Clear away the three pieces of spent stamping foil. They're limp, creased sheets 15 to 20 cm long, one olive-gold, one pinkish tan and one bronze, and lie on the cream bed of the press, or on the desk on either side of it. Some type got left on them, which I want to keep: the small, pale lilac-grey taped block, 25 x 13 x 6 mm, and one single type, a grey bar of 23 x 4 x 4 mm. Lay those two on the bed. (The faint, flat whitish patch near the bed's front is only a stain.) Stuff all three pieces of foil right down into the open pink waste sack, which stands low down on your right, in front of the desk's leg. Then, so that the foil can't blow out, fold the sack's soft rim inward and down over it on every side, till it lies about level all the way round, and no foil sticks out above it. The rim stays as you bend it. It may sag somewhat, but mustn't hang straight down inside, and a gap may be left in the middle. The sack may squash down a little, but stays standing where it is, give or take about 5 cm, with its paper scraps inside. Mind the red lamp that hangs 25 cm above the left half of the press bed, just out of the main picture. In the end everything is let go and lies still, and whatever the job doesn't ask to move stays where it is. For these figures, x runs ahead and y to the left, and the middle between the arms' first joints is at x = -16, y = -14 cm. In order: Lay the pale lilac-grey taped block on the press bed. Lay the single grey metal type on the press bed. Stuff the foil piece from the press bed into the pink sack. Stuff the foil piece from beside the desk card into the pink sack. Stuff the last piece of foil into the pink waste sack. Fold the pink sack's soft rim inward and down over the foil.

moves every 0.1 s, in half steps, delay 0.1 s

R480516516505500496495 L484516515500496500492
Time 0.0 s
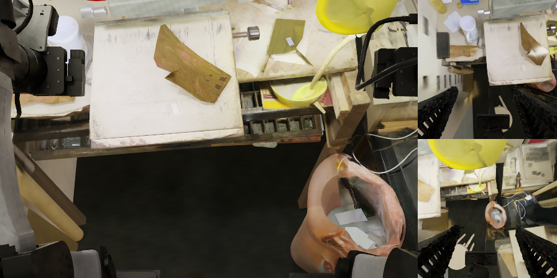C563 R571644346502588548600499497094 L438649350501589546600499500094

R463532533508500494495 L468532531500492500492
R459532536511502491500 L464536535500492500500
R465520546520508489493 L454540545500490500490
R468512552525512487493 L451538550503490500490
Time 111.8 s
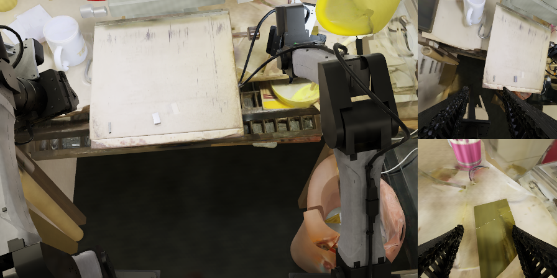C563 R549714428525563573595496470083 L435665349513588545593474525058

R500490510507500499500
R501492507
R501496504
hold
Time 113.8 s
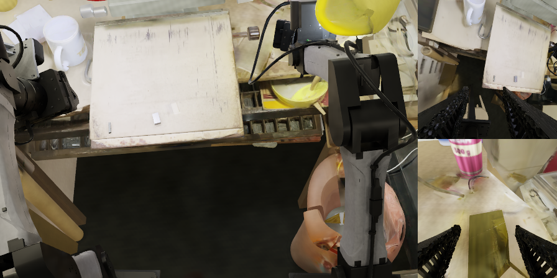C563 R554712431520561577597496478093 L435665349513588545593474525058

R498514510498486504500
R491512508498488504500
R488512507499490506500
R488512507499492506500
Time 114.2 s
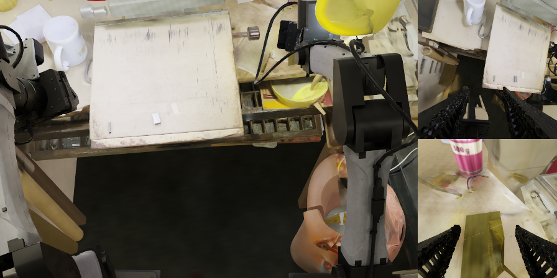C563 R555712431518562577598495481093 L435665349513588545593474525058

R491512508499492506500
R494512505501494504500
R497516503
R500518500
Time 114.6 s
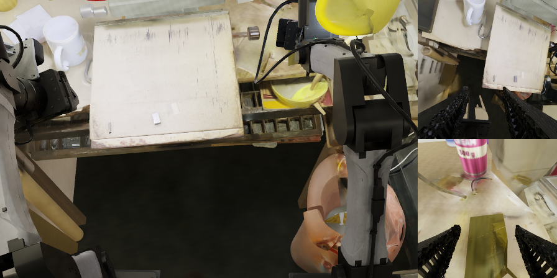C563 R554711432514561578599498484093 L435665349513588545593474525058

R500522497
R502522496
R502520496
R502514496
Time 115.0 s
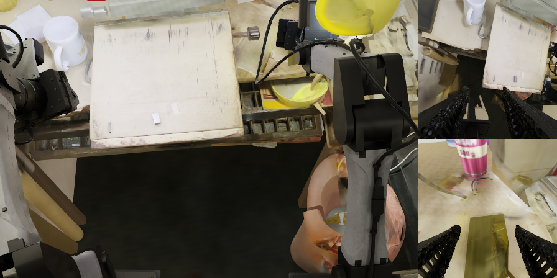C563 R554712432513561578599498485093 L435665349513588545593474525058

R502506496
R502504496
R502504496
R500504497
R500504497
R500504497
R500504497
R500504497
R500504497
R500504497
hold
R500504497
hold
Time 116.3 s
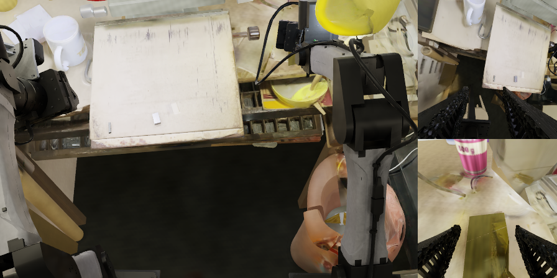C563 R554713432513561578599498485093 L435665349513588545593474525058

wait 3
R500508500
R499516498
R500520497
R499524498
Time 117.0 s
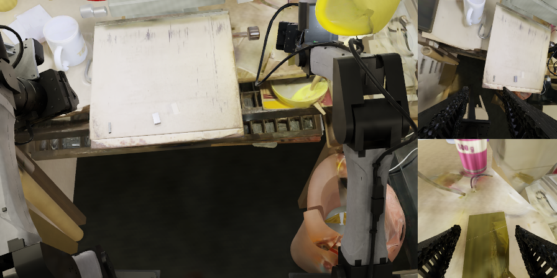C563 R554714432513561578599498485093 L435665349513588545593474525058

R500522500
R498520501
R498520501
R498516501
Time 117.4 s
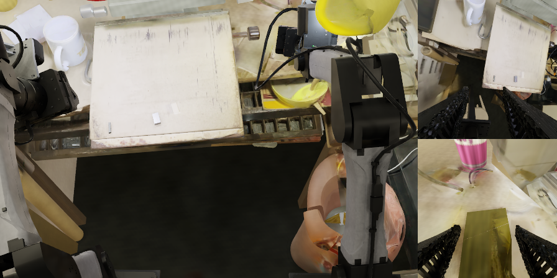C563 R554717431513562578599498485093 L435665349513588545593474525058

R498510501
R498506501
R500506500
R499506498
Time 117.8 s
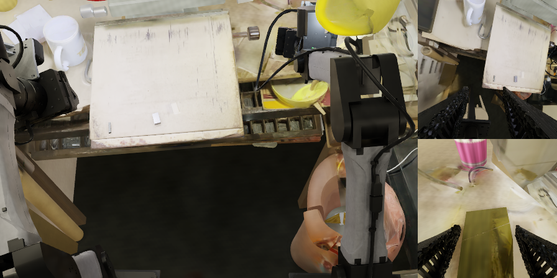C563 R554718432513561578599498485093 L435665349513588545593474525058

R499506498
R499506498
R499506498
R499506498
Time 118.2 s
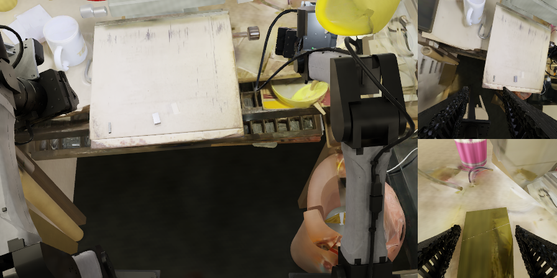C563 R554718432513561578599498485093 L435665349513588545593474525058

R499504498
R499504498
R499504498
R499504498
R499504498
R499504498
R499504498
R500504497
R499504498
R499504498
R500504497
R499504498
R499504498
R500504497
R499504498
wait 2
R502504499497500500495
R502504499497500500495
R502504499497500500494
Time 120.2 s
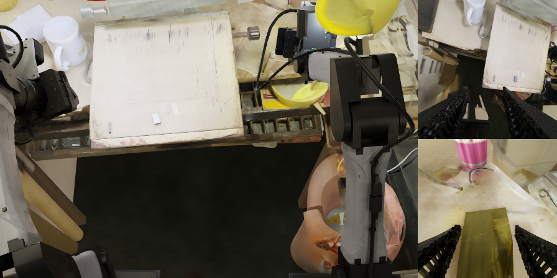C563 R554718432513561578599498485090 L435665349513588545593474525058

hold
hold
hold
R502504499
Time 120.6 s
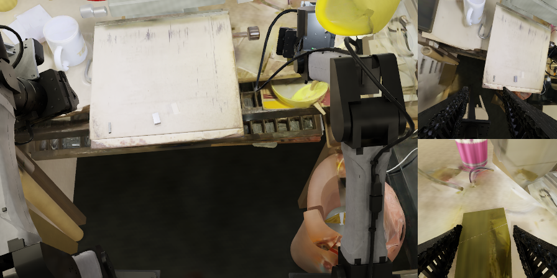C563 R553718432513561578599498485086 L435665349513588545593474525058

hold
R502502496497502500495
R502502496497502500495
R502502496499502498494
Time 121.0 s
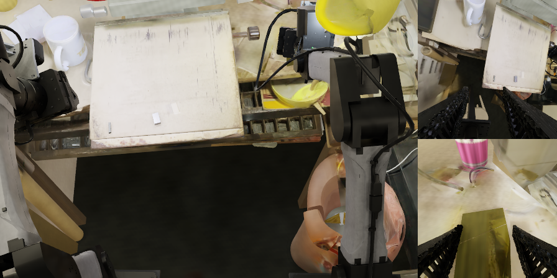C563 R553718432513561578599498485083 L435665349513588545593474525058

R502502496
R502502496
R503502497
R503502497
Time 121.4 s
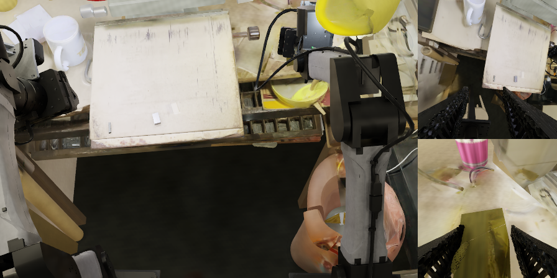C563 R553718432513561578599498486079 L435665349513588545593474525058

R505502496
R505502496499502498495
R505504496499502498495
R503504497499502498494
R503502497499500498495
R503504497498500501495
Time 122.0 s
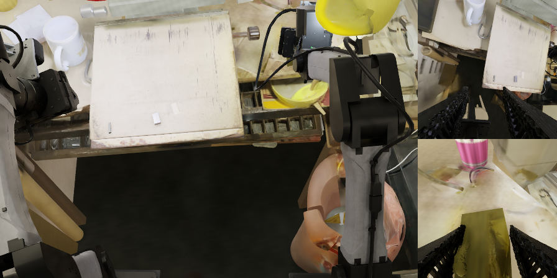C563 R553718432513561578599498485074 L435665349513588545593474525058

R503504497
R503504497498500501507
R503504497
R503504497
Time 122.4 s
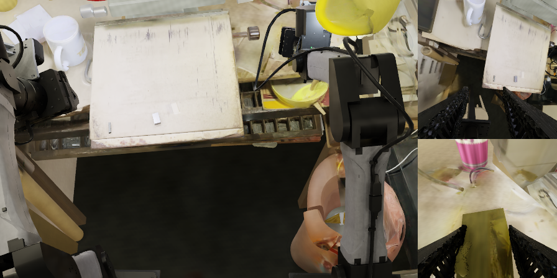C563 R553718432514561578599497485071 L435665349513588545593474525058

R502504496
R503504497498500501507
R503504497
R503502497
R502502499
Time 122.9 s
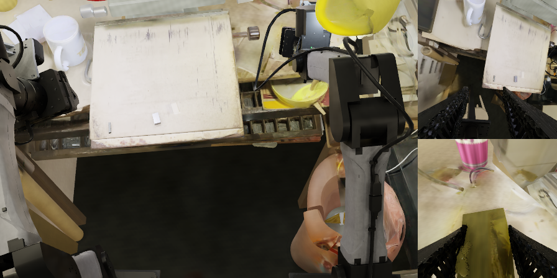C563 R553718432514561578599497485069 L435665349513588545593474525058

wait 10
R502502499498500501507
hold
hold
hold
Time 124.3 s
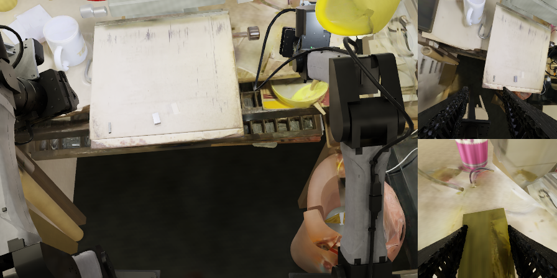C563 R553718432514561578599497485068 L435665349513588545593474525058

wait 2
R500502497498500501507
R500504497
R500504497
R500504497
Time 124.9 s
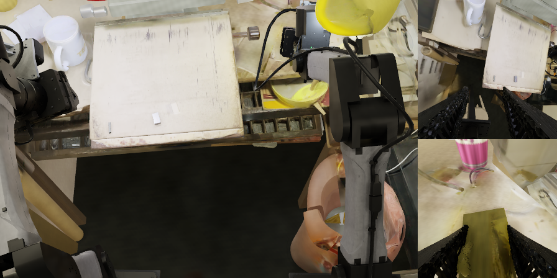C563 R553718432514561578599497485066 L435665349513588545593474525058

R500504497
R500504497498500501507
R500504497
R500504497
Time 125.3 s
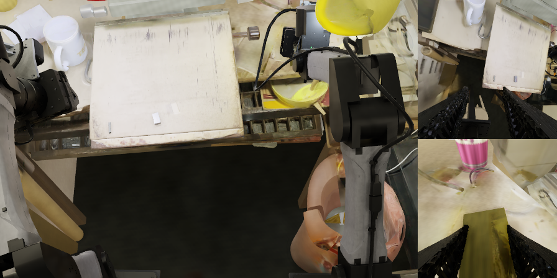C563 R553718432514561578599497485065 L435665349513588545593474525058

R500504497
R500506497498500501507
R502506496
R500506497
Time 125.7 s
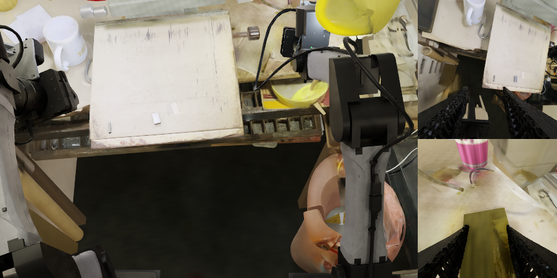C563 R553718432514561578599497485063 L435665349513588545593474525058

R500506497
R500506497498500501507
R500504497
R500506497
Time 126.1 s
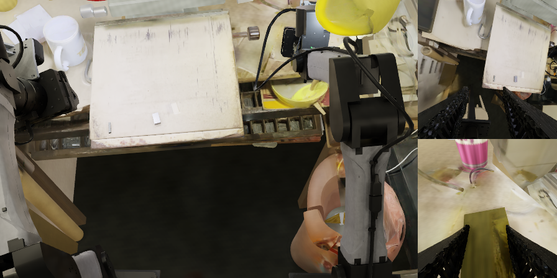C563 R553718432514561578599497485061 L435665349513588545593474525058

R500506497
R500506497498500501507
R500506497
R500506497
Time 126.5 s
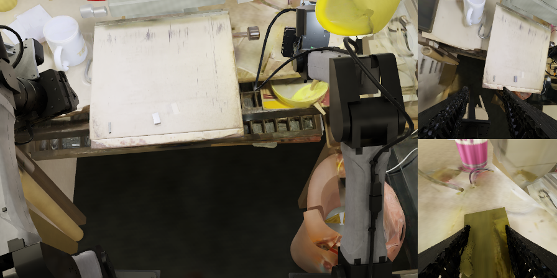C563 R553718432513561578599497485059 L435665349513588545593474525058

R500506497
R500506497
R500506497
R500506497
R500506497
R499506496
R499506496
R500506497
R500506497
R500506497
R500504497498500501506
R499504496
R499504496
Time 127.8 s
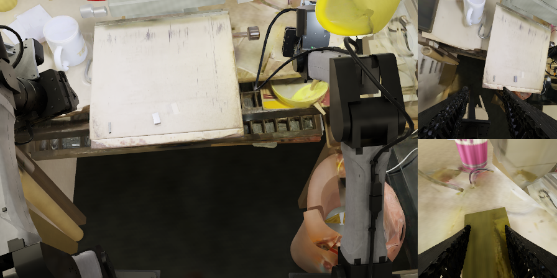C563 R553718432513560579599498485058 L435665349513588545593474525058

R499504496497500500506
R499504496
R499504496
R499504496497500500506
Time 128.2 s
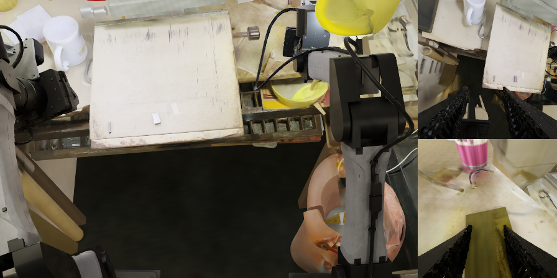C563 R553717432513560579599498485054 L435665349513588545593474525058

R499504496
R499504496
R499506496497500500506
R499504496
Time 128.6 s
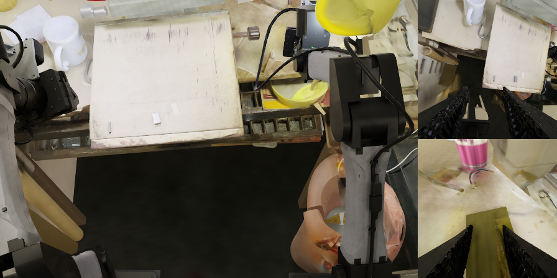C563 R553717432513560579599498485051 L435665349513588545593474525058

R499504496
R499506496497500500506
R499504496
R499504496
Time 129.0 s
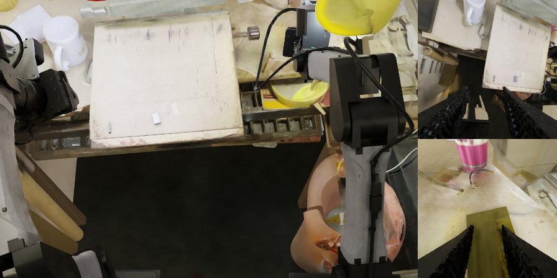C563 R553717432513560579599498485047 L435665349513588545593474525058

R499506496497500500506
R499506496
R499506496
R499506496497500500506
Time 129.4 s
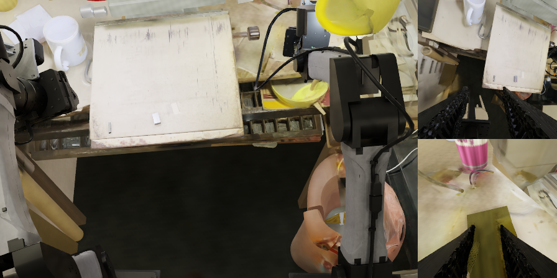C563 R553717432513560579599498485044 L435665349513588545593474525058

R499506496
R499506496
R499506496497500500506
R499506496
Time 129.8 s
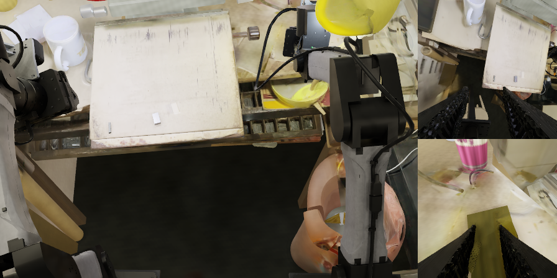C563 R554717432513560579599498485041 L435665349513588545593474525058

R499506496
R499506496497500500506
R499506496
R499506496
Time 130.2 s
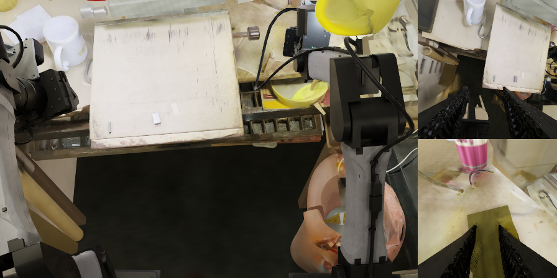C563 R554717432513560579599498485038 L435665349513588545593474525058

R499506496497500500506
R499506496
R499506496
R499506496497500500506
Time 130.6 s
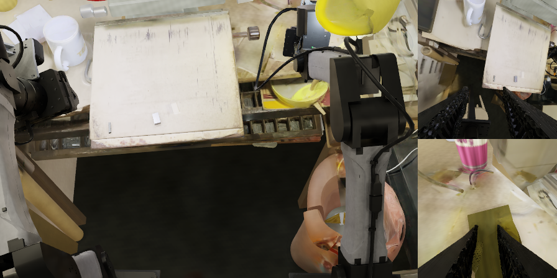C563 R554717432513560579599498485033 L435665349513588545593474525058

R498506494
R499506496
R499506496497500500506
R499506496
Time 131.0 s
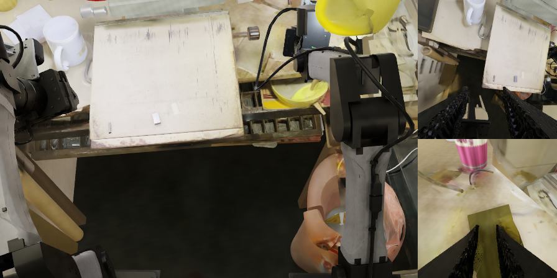C563 R554717432513560579599498485030 L435665349513588545593474525058

R499506496
R499508496497500500506
R499506496
R499506496
